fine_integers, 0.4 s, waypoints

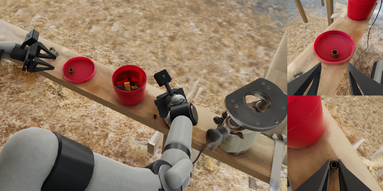R 562 -142 16, 36 61 -71, 86 -51 0, 16. L 499 262 59, 44 -77 -47, -87 -50 1, 47. Camera -14 -384 921, 51 27 -82, 47 -88 0
56203,-14185,1642,-22601,-12901,-9244,1562,49935,26191,5864,20154,-11612,11993,4736

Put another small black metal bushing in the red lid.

56293,-14177,2823,-22608,-12884,-9233,0,49962,26198,5886,20146,-11618,11997,4852
